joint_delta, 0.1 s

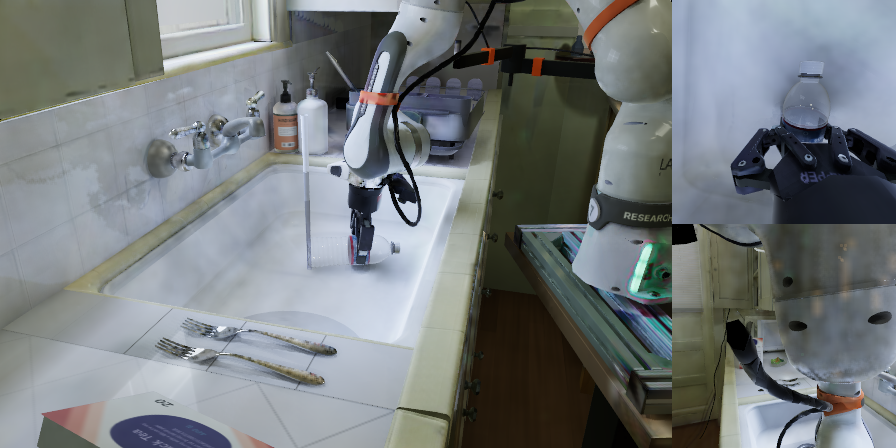R joints -48 44 6 -127 8 175 -59, 391 -348 -149, 9 1 -100, -12 99 -1, 61. Camera 454 791 409, -1 -92 -39, -100 1 0

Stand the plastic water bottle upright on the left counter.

R540401482433504438545459
